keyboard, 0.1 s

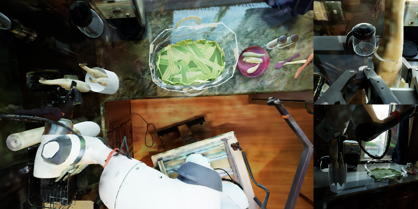R -412 521 50, -9 42 90, 100 3 8, 42. Camera 1066, -7 100 -6, 100 7 0

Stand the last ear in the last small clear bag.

> a1 w3 x40
